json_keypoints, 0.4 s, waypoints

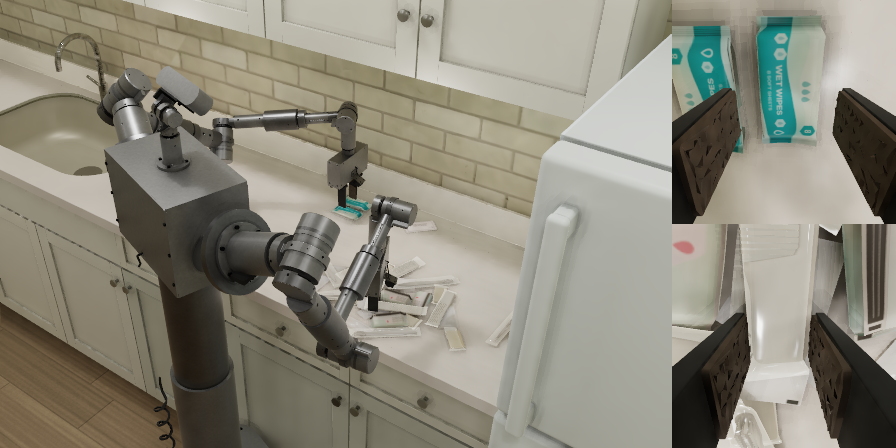R 391 -134 23, -1 0 -100, -74 -67 1, 29. L 598 260 59, 1 1 -100, -95 -32 -1, 47. Camera -553 -1268 1275, 48 67 -56, 81 -59 0
{"right": {"points": [392.0, -134.4, 143.3, 409.0, -118.0, 23.1, 372.8, -150.6, 23.4]}, "left": {"points": [597.2, 258.3, 179.4, 566.2, 248.6, 59.0, 629.9, 270.5, 59.7]}}

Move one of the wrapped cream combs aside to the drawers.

{"right": {"points": [391.4, -134.3, 171.1, 406.5, -119.6, 51.0, 373.8, -149.1, 51.3]}, "left": {"points": [595.5, 259.6, 174.3, 564.5, 249.7, 54.0, 627.9, 271.9, 54.6]}}
